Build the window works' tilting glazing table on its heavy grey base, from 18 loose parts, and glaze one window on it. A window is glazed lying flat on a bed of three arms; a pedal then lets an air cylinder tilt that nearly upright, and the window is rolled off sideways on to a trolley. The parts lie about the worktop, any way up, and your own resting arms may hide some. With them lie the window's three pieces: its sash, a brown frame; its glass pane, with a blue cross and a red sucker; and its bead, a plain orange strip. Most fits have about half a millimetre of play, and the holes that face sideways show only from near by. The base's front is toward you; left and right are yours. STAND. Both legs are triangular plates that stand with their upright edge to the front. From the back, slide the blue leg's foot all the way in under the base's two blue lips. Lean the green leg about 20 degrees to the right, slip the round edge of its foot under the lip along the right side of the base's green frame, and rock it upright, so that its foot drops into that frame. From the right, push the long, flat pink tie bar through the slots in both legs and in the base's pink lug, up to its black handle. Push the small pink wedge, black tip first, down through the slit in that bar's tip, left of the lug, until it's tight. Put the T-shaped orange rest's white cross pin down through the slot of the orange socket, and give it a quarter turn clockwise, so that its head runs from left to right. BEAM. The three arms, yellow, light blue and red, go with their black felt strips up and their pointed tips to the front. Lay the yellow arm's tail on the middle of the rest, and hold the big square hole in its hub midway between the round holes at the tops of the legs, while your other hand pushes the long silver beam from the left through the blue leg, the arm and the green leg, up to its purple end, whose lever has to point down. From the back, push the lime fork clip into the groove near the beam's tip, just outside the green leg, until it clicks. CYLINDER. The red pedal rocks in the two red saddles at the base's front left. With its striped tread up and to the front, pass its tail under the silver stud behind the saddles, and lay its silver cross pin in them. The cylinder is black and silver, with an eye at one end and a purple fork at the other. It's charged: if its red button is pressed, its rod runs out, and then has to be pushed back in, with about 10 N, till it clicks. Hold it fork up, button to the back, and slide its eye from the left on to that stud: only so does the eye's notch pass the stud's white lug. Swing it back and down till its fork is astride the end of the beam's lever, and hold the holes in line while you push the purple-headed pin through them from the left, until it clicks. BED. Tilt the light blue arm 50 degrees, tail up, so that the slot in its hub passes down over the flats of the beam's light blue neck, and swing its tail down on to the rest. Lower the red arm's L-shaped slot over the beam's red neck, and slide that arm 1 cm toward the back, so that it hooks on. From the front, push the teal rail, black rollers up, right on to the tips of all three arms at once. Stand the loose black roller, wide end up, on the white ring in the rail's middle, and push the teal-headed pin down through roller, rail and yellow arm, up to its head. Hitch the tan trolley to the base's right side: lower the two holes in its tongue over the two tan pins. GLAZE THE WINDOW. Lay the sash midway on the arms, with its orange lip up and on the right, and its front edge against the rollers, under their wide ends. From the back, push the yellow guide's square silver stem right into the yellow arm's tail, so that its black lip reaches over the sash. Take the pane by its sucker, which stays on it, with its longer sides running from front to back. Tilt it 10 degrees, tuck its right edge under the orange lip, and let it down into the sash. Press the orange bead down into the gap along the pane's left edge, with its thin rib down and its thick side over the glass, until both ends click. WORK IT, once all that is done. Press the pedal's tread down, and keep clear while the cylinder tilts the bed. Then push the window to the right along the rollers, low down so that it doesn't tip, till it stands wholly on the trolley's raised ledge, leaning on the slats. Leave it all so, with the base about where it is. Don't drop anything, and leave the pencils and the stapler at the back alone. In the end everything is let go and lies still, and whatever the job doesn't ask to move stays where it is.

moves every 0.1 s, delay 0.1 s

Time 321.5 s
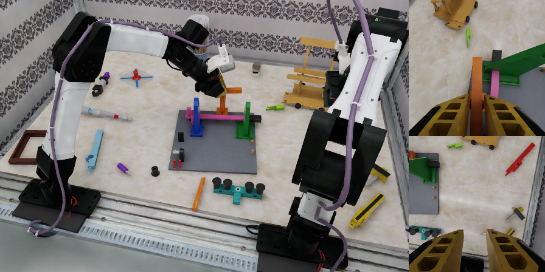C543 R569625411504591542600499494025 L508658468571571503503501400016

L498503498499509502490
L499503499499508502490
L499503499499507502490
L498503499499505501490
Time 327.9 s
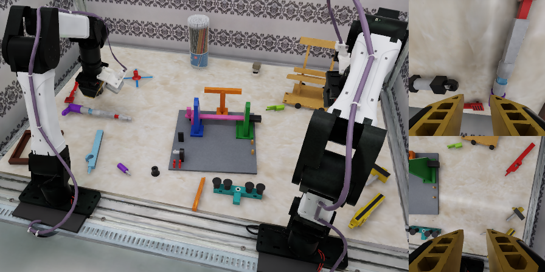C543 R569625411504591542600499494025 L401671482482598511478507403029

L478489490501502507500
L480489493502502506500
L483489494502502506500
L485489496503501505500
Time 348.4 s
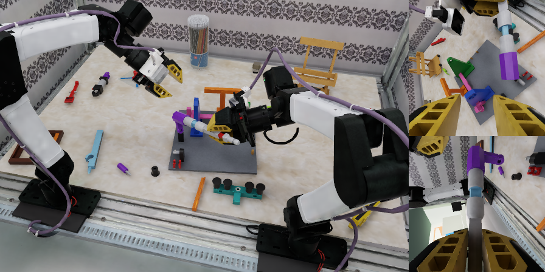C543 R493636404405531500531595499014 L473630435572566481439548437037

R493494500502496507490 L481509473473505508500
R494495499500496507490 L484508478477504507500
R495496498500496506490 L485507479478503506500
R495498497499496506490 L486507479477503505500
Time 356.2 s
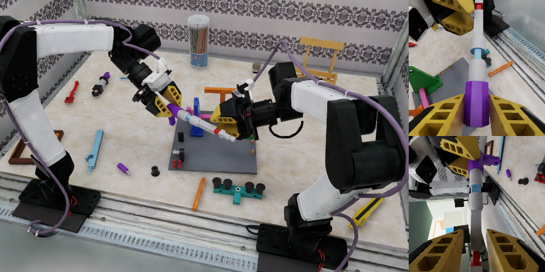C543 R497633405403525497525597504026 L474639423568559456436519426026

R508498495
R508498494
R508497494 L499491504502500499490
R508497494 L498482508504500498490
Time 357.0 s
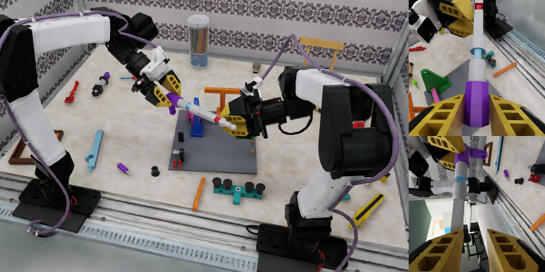C543 R502632406403526498526597506026 L474630427571558460438525426026

R506500497497501499500 L474466515507495499490
R507501499497502499500 L472465517508494500490
R511505500498504496500 L468470519508492501490
R515509501498506493500 L464476521508490503490
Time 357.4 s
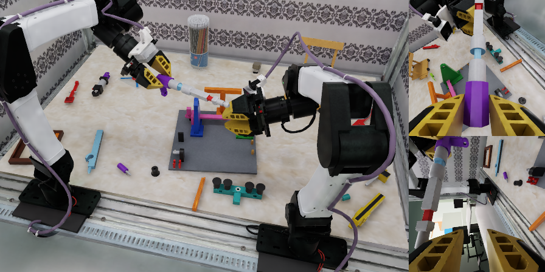C543 R504632407403526500526596506026 L468620434575558469444532423026

R517511502499506491500 L462482522508489504490
R522514501499508487500 L460489524507487506490
R526515500500509485500 L459495523505486507490
R528515500500509484500 L460498522504486508490
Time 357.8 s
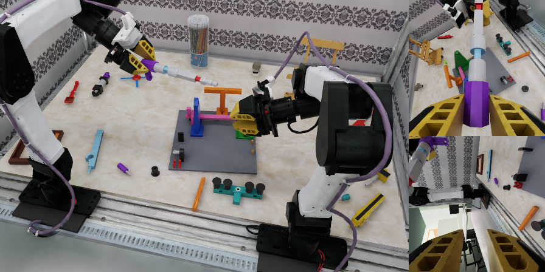C543 R510635410407534509535594504026 L457617442578560483456534417026

R530516498500509483500 L460505521502486508490
R532519497499509482500 L459510519501486509490
R531517496500509482500 L462512516500487509490
R531517494499509483500 L463521513497488509490
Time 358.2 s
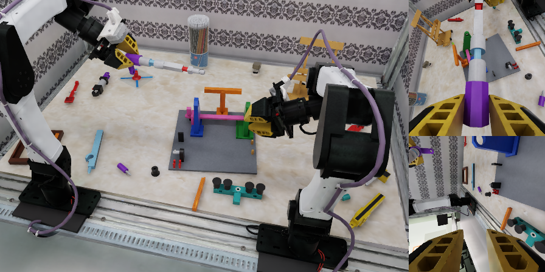C543 R520639412414547520549587501026 L446619450577564496469533411026

R532517493498509483500 L464528511494488509490
R530518492497509484500 L466530511493488508490
R531519489496509484500 L470535512493488507490
R532519487495510484500 L474540513493489507490
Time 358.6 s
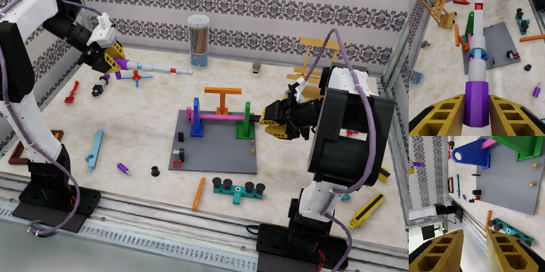C543 R530643413425559530561579497026 L437626453575567501479524405026

R531520485494509485500 L477541514493489506490
R533523481493510484500 L481542513492490506490
R536526478491511483500 L484545512491491505490
R528523479492509486500 L487538510492493505490
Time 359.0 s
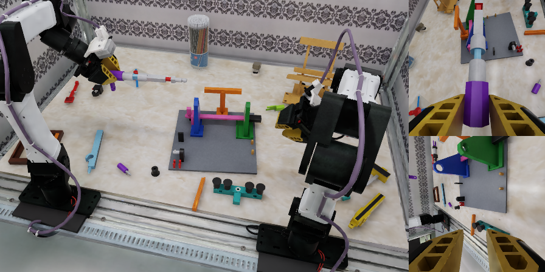C543 R541646412439569538571569488026 L433637455573568502487516402026

R528524476490509486500 L490535507492495505490
R530525473489510485500 L492532504493496504490
R526523475490509487500 L493528502493497504490
R527524472489510487500 L494527500493497504490
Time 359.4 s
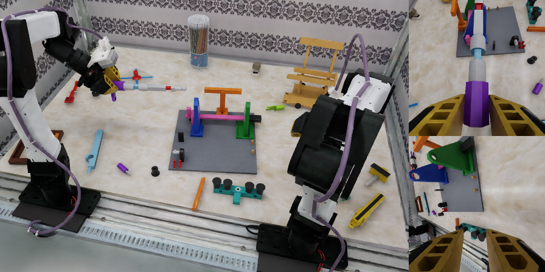C543 R552650408454579541578558477026 L432645455573569499491509401026

R529525469488511486500 L495525500494498504490
R525523471489510488500 L496523499494498504490
R526523469488509487500 L496522499494499504490
R528524467488510486500 L496521499495499504490
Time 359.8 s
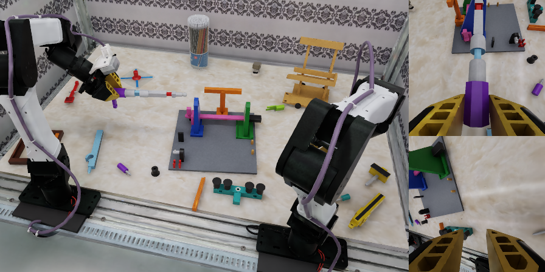C543 R560654403467586540581547465026 L432649455573569499493506400026

R524522469489509488500 L496519499495499504490
R525522467488510487500 L497518498495499504490
R527523465487510486500 L498517498495500504490
R524521468488509488500 L498516497495500504490
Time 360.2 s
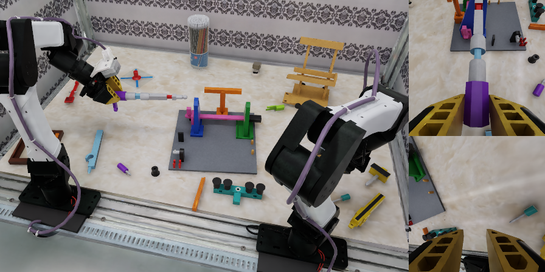C543 R568659395481592535580535452026 L432652454573569498494504400026

R524522466487510488500 L497514498496500503490
R525522463487511487500 L496512498496500504490
R521519468488509488500 L496511499496500503490
R518518468488509489500 L496511499496500503490
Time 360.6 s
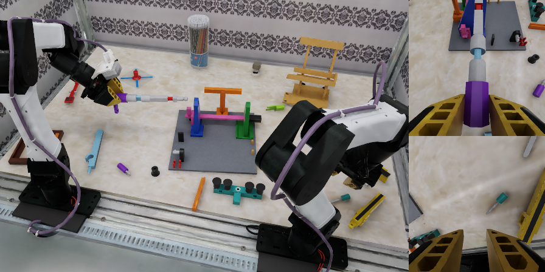C543 R574663386492596527576523440026 L433653454573569498494503400026

R517517468488509490500 L496511499496500503490
R513516472490508492500 L496509499497500503490
R511515473490507492500 L497505499499500503490
R509514475490506493500 L498502499
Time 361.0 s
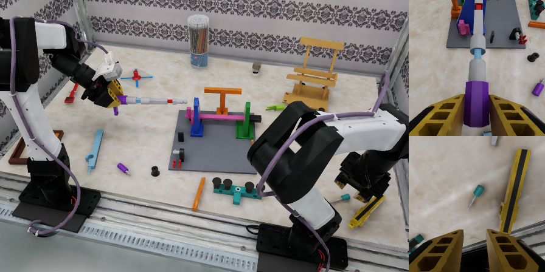C543 R578666379500598521573515433026 L432655454571570496493500400026

R508513477491506494500 L499501499
R507512479492506494500
R506511481492505495500
R505511482492505495500
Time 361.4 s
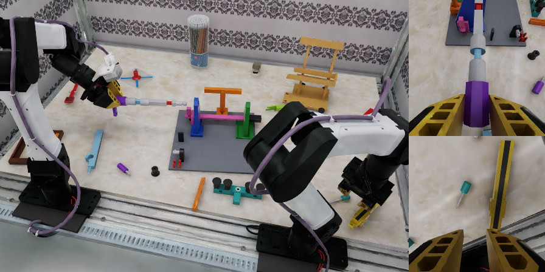C543 R580668375504599517570509429026 L432656454570571495494500400026

R505511482493504495500
R504511482493505496500
R504510483493504496500
R504509484493504496500
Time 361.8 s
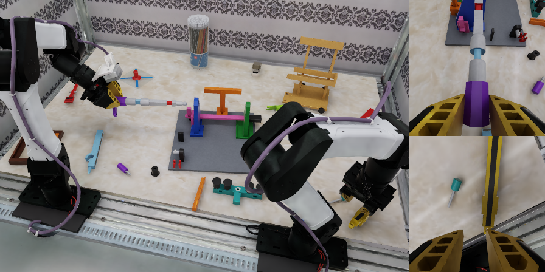C543 R581669373506599514568506427026 L432656454570571495494500400026

R503510484493504496500
R502509486494503497500
R502508488495502497500
R502507490495502497500
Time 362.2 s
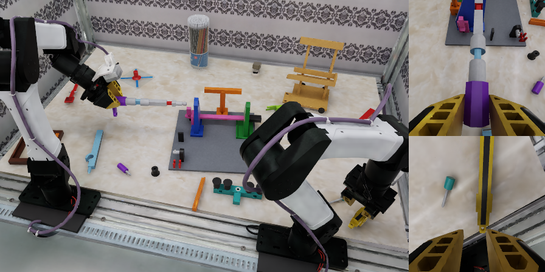C543 R581669371507599512567504426026 L432656454570571495494500400026

R502507491495502497500
R501507491495502497500
R501507491496502497500
R501505493496502498500
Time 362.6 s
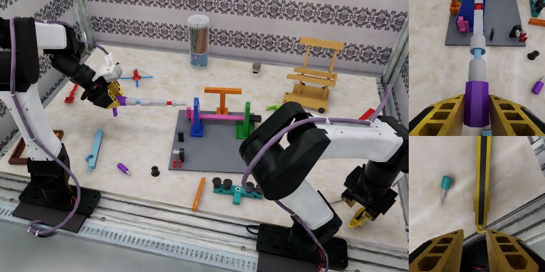C543 R581670370508599510567502425026 L432656454570571495494500400026

R501503496498502498500
R502501498
hold
hold
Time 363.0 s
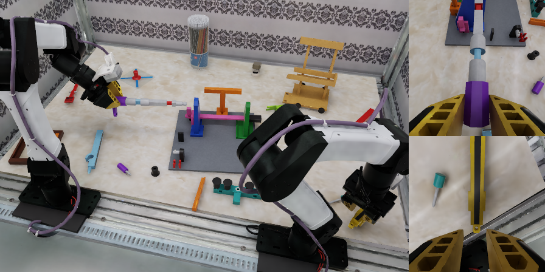C543 R582671369510599507566499425026 L432656454570571495494500400026

hold
hold
hold
R500506501500500501516
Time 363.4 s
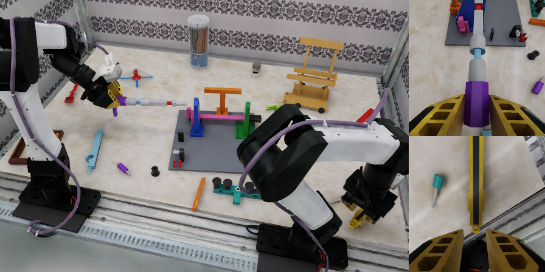C543 R582671369510599507565499424026 L432656454570571495494500400026

R501511501500500501516
R503515501500500501509
R505516502
R506510502
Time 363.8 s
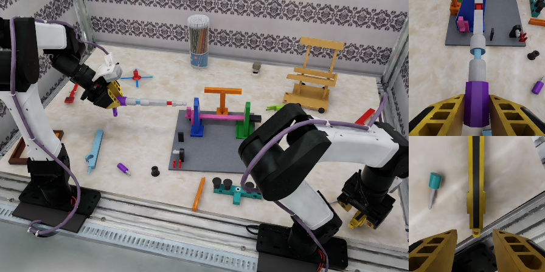C543 R582674368509599507565499424041 L432656454570571495494500400026

R505509503
R503508503
R501508502
R501508501
